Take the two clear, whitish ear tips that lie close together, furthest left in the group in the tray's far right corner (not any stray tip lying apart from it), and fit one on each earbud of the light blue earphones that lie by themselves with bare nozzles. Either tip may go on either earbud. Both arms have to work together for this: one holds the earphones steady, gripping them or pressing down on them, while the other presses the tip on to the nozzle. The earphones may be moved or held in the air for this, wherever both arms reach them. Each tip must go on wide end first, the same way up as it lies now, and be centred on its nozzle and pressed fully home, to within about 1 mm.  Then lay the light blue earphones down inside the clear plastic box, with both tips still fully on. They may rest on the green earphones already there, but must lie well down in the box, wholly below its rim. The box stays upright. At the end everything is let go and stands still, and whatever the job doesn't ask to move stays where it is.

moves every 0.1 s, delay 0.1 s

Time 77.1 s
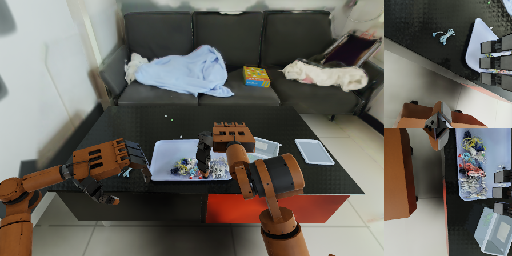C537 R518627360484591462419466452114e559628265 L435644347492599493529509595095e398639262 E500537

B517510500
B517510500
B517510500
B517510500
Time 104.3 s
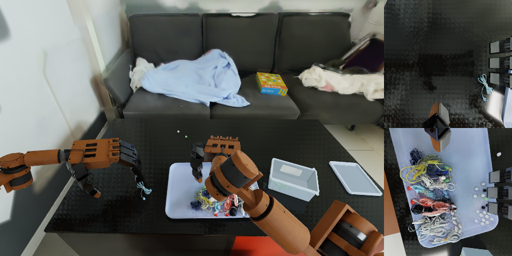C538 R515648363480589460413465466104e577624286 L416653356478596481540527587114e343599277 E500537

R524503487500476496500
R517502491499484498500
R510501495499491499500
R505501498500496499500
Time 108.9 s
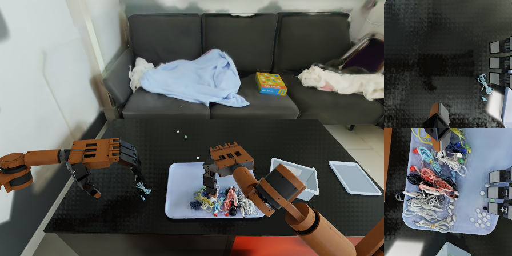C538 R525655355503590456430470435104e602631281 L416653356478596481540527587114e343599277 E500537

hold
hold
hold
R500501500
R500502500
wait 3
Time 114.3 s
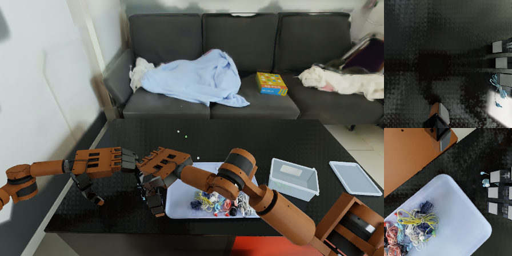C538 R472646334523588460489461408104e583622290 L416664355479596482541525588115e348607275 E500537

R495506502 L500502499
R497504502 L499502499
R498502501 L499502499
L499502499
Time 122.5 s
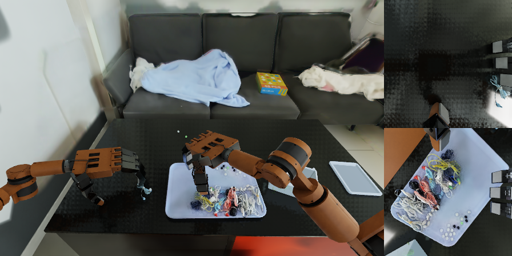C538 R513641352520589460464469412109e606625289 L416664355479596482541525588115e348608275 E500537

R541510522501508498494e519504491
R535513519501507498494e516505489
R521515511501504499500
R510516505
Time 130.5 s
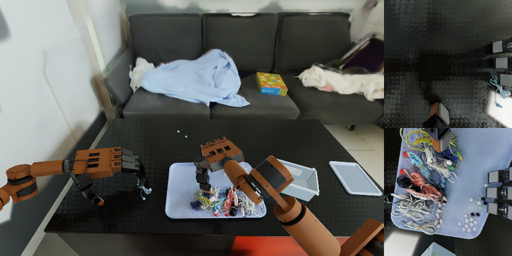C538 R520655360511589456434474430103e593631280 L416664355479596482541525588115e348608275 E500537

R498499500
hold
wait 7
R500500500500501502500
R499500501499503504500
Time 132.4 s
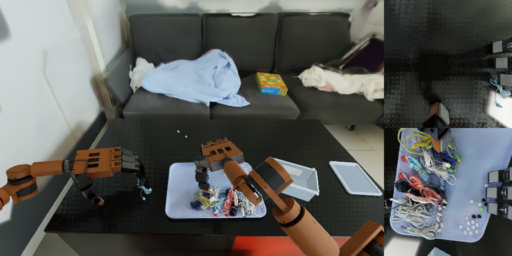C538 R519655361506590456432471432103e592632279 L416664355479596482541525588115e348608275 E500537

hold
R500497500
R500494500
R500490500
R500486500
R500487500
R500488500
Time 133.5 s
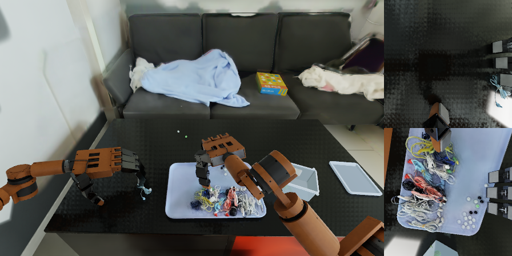C538 R519649360506589456432471432103e591630281 L416664355479596482541525588115e348608275 E500537

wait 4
R497499498500499500500
R494498496500498500500
R487496490500495500500
R482495485500493500500
R475494479500490501500
R469492475500488501500
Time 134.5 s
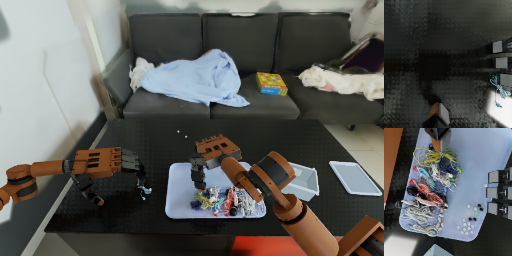C538 R513647355509589456438471427103e590630281 L416664355479596482541525588115e348608275 E500537

R464492472499487501500
R462492470499486501500
R461493469500485501500
R461494469500485501500
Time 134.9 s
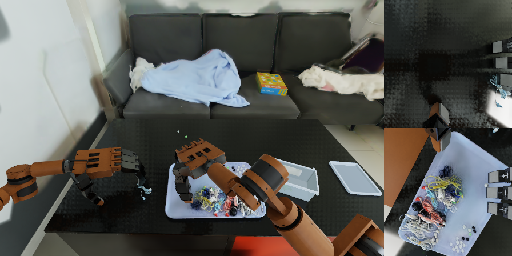C538 R498644343517589458454469416103e586629282 L416664355479596482541525588115e348608275 E500537

R461495469499486501500e490492509
R461496469499486501500e490490511
R463498470500486500500
R464500471500486500500 L499502499
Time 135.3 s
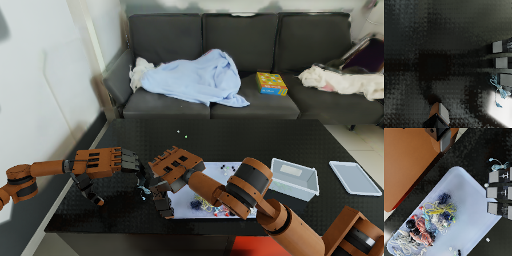C538 R481642330525589462474468409103e581626284 L416664355479596482541525588115e348608275 E500537

R468503479500488501500
R472506486500491501500
R480508496500495500500
R488510504499497500500e497495505
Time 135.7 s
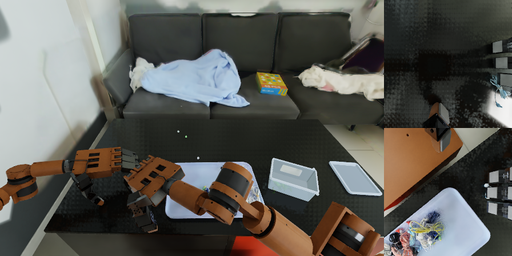C538 R468644322530589466489468406103e576624285 L416664355479596482541525588115e348608275 E500537

R493507505e500497504
R497505504
R499502502
hold
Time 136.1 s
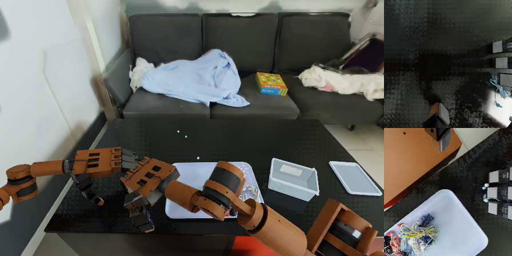C538 R466647324530589466490467406103e575623286 L416664355479596482541525588115e348608275 E500537

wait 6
R499502501
R499503503
R499504504
R499504505
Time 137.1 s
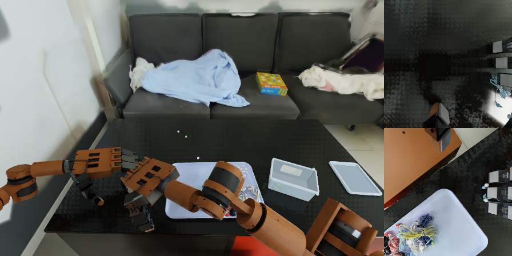C538 R465648324530589466491467406103e575623286 L416664355479596482541525588115e348608275 E500537

R499504505
R499504504
R499503503
R500502502
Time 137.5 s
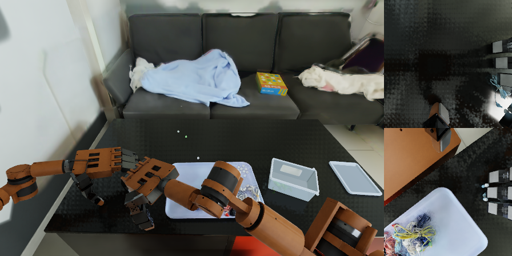C538 R465650326530589466491467406103e575623286 L416664355479596482541525588115e348608275 E500537

hold
hold
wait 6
R500501501
R500501501
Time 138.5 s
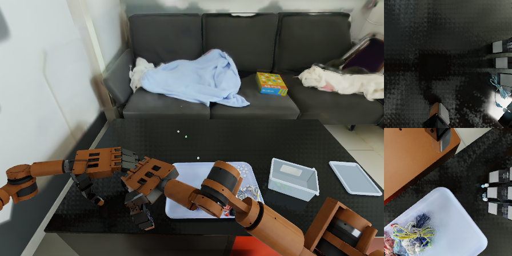C538 R464650326530589466491467406103e575623286 L416664355479596482541525588115e348608275 E500537

R500501501
R501501501
R501502501
R500502501
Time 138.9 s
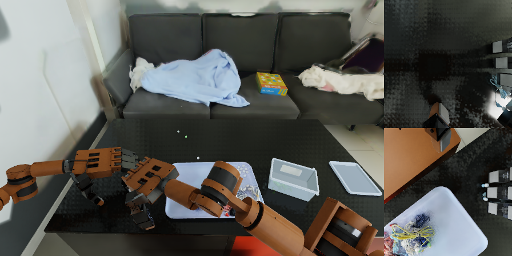C538 R465651327530589466491467406103e576623286 L416664355479596482541525588115e348608275 E500537

R500502500
R500502500
R500502500
R500502500e499504495
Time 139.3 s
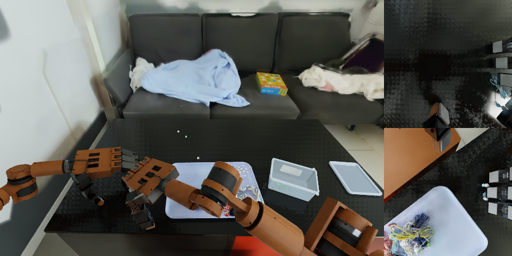C538 R465651327530589466491467406103e576623286 L416664355479596482541525588115e348608275 E500537

R500502500e499504495
R500502500
R500502500
R500502500
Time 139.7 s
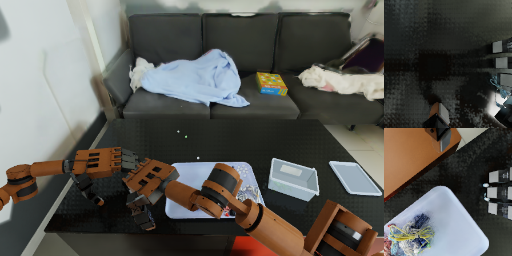C538 R465652327531589466491467406103e576624285 L416664355479596482541525588115e348608275 E500537

R500502501
R500502501
R500500500
R500500500
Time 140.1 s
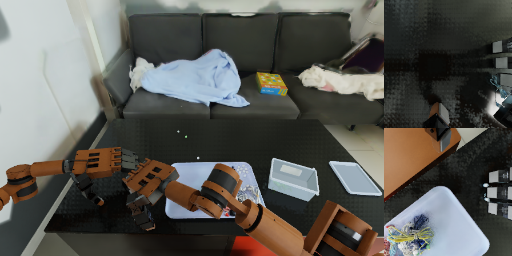C538 R465653327530589466491467406103e576624285 L416664355479596482541525588115e348608275 E500537

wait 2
R502500498500500500506
R505500497500500500506
R507500496500500500508
R507501495500500500505
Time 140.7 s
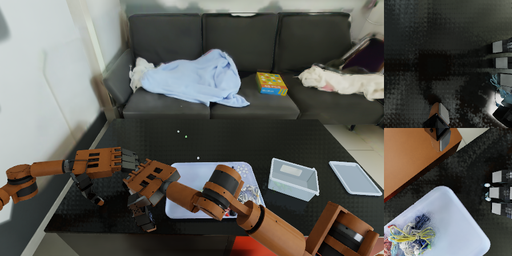C538 R466653326530589466491467406111e577625284 L416664355479596482541525588115e348608275 E500537

R506501496
R506500496
R506500496
R505500496
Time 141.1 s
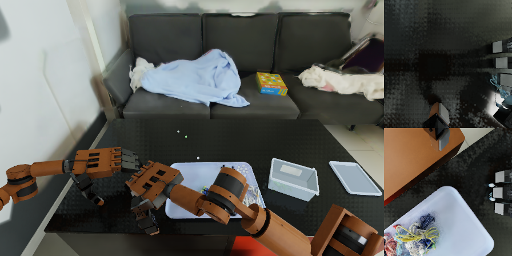C538 R468653325531589467491468406114e579626283 L416664355479596482541525588115e348608275 E500537

R506500496
R506499495
R506498496
R505496496
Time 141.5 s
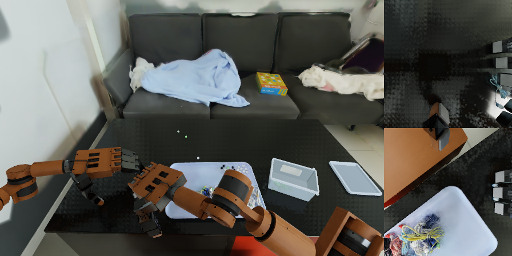C538 R471653323531589467491468406114e581627283 L416664355479596482541525588115e348608275 E500537

R502489499
R499483501
R496479503
R493475505e490485515
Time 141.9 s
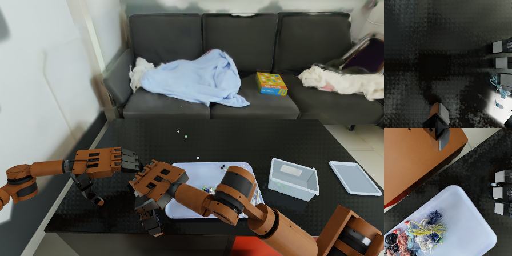C538 R472649322531589466490467406114e581627284 L416664355479596482541525588115e348608275 E500537

R495485503e495489511
R499496501
hold
hold
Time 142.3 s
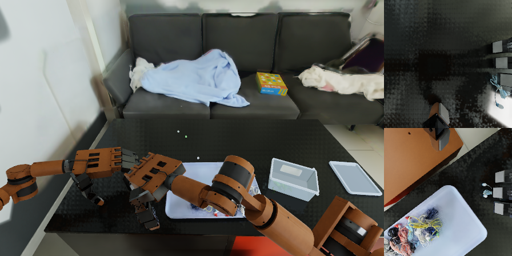C538 R470642324530589467491468406114e579623288 L416664355479596482541525588115e348607275 E500537

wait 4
R514494504500502500500 L500501499
R528487508500503500500 L499500499
R538483512500504501500 L499496499
R543482513499505501500 L499492500
R544483513499506500500 L500487500
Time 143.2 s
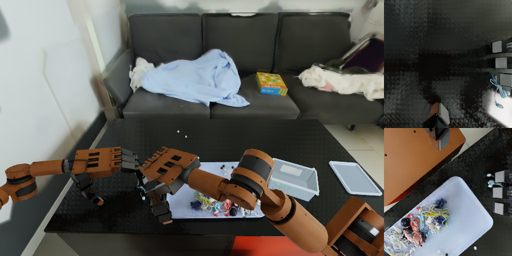C538 R482637327528589464487467407114e586623289 L416663354479596482541526588115e347607275 E500537

R544484513500506500500 L500483500
R545484513500505501500e524503498 L501484499500497500500
R545485513499505501500e524503497 L503485500501494500500
R545487512499506501500 L511492498502483499500
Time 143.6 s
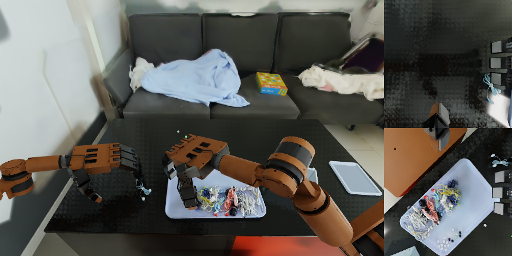C538 R501629333524589462480467408114e597623291 L417657354478596481538526589115e343605272 E500537

R546488513500506500500 L519497496503473498500
R546489514500506500500 L520501494504468498493e490523444
R546490513499505500500 L522503492504466498493e504532448
R546491513499505501500 L522504492504465498500
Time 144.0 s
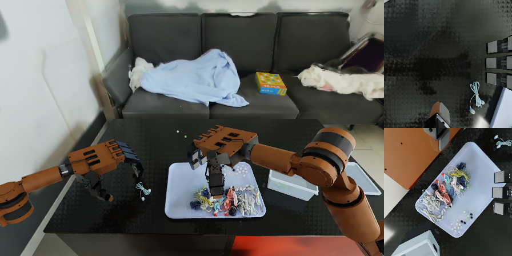C538 R521624338520589459472466410114e609623290 L425654353489597481500520598106e339611254 E500537

R546492513500506501500e526501491 L523503493504466499500
R547493513500506500500e525501489 L524502493504466500493
R546494513499505501500 L524500494505465500493
R541496512499505501500 L523500494504469499500
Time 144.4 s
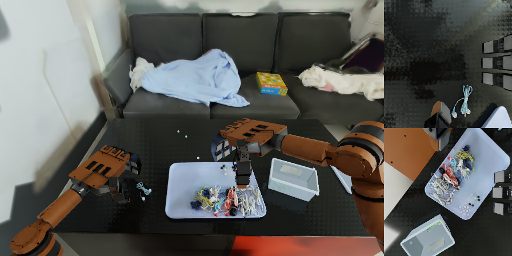C538 R541621344516589458465465413114e621622287 L435656351498599485451512586099e356628240 E500537

R537497510500505500500 L521499495504473500500
R525498507500503500500 L514499497503482501500
R515499504 L509498498501489500500
R507499502 L504500499500495500500
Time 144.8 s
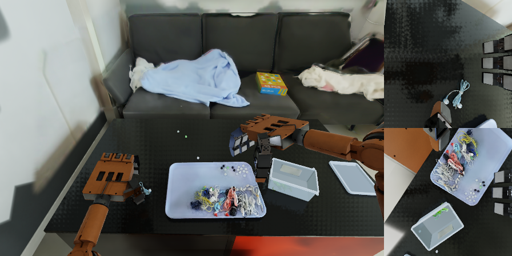C538 R554619348514589456461465415114e630621284 L442655349502599490425508566099e386641231 E500537

L500500500
hold
hold
hold
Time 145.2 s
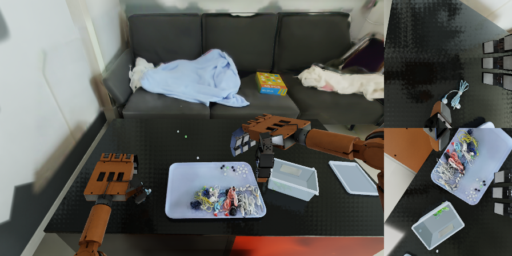C538 R555619348514589456461464415114e630621284 L443655349502600490423508564099e390642231 E500537

hold
L506509503500501500500
L512518506500502499500
L507518504
L500515501
L500511500501500501487
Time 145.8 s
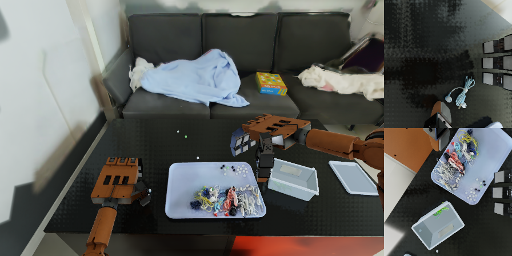C538 R555619348514589456461464415114e630621284 L445662350503599490424509565099e390642231 E500537

L500508500500500501487
L500504500500500500487
L500502500500500500484
L499500500
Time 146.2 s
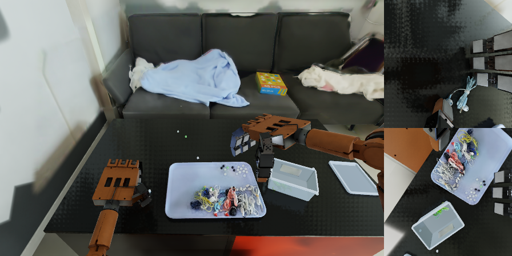C538 R555619348514589456461464415114e630621284 L445664351502600491424508565069e389642232 E500537

hold
L500489500
L500479500
L501480500
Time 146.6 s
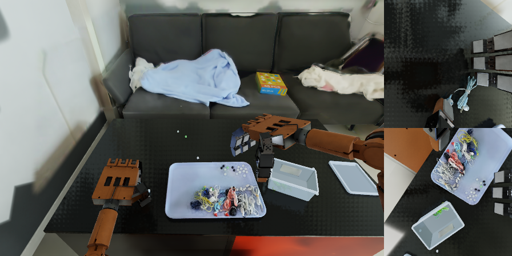C538 R555619348514589456461464415114e630621284 L445662351501600491424507565069e389642232 E500537

L501482500
L501490500
L501498500
hold
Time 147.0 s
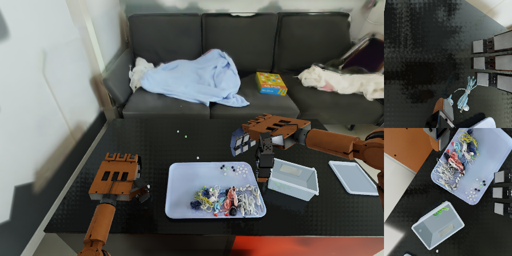C538 R555619348514589456461464415114e630621284 L446656350502600491425507565069e390642233 E500537

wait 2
L500489510498510505500
L500479520496519509500
L503472526496525510500
L504470529496528512500
